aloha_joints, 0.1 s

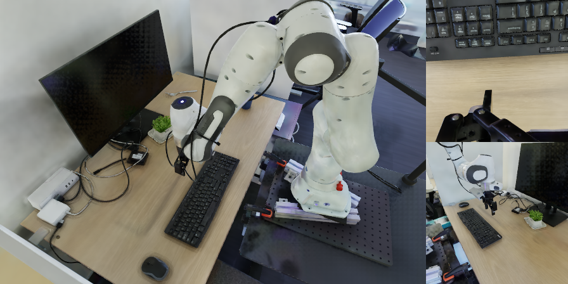R joints 29 18 -16 -140 13 158 4, 480 94 95, 1 1 -100, 6 100 1, 84. Camera 157 602 930, 26 -61 -75, -92 -39 0
[0.504, 0.313, -0.280, -2.440, 0.221, 2.757, 0.075, 1.00]

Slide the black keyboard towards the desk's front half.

[0.540, 0.230, -0.325, -2.450, 0.139, 2.672, 0.130, 1.00]
